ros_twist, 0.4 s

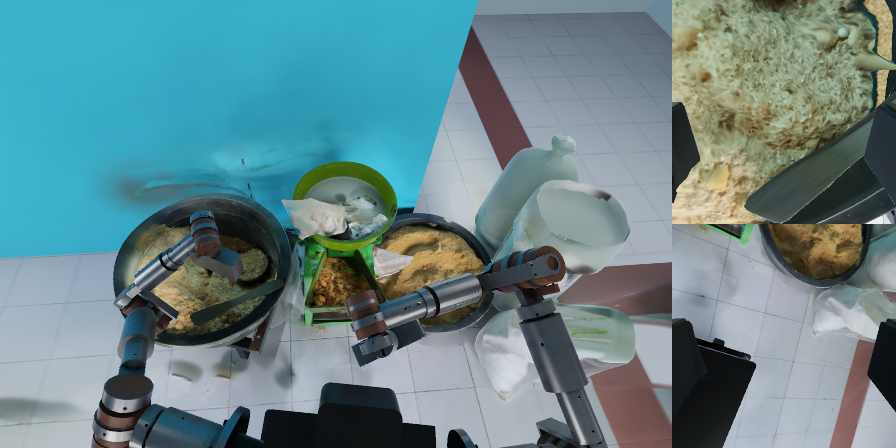R 247 -97 806, 36 -24 -90, 38 -84 38, 72. L 453 398 632, -2 2 -100, -33 -94 -1, 72. Camera -90 40 1741, 57 3 -82, 9 -100 3

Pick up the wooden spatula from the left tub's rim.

right_twist: {linear: {x: 0.000, y: 0.000, z: 0.000}, angular: {x: 0.00, y: 0.00, z: 0.00}}
right_gripper: {position: 0.071}
left_twist: {linear: {x: -0.091, y: -0.151, z: 0.025}, angular: {x: 0.16, y: 0.26, z: -1.38}}
left_gripper: {position: 0.072}
